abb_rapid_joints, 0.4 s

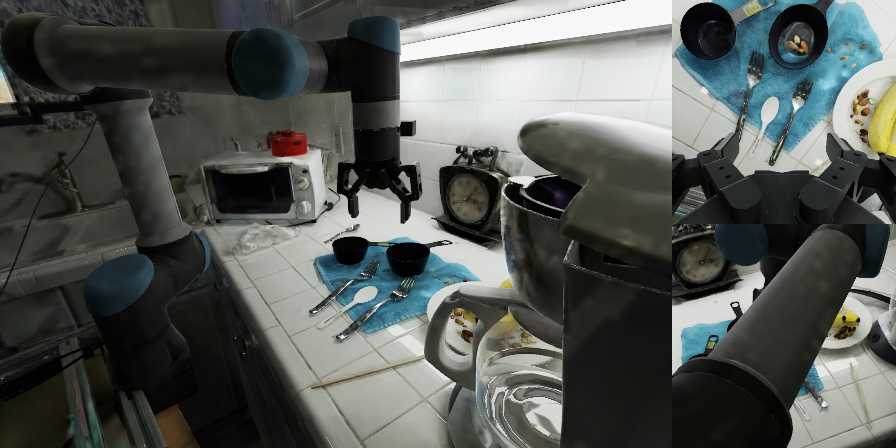R joints -227 -93 100 -97 -90 -77, 421 -250 179, 0 0 -100, 51 -86 -1, 85. Camera 68 -681 402, 48 79 -39, 83 -55 -8
MoveAbsJ [-226.7,-92.5,99.6,-96.9,-89.9,-77.3], vmax, fine, tool0;
g_MoveTo 84.6;

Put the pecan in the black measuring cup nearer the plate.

MoveAbsJ [-227.4,-93.2,100.0,-96.8,-90.0,-75.5], vmax, fine, tool0;
g_MoveTo 85.0;
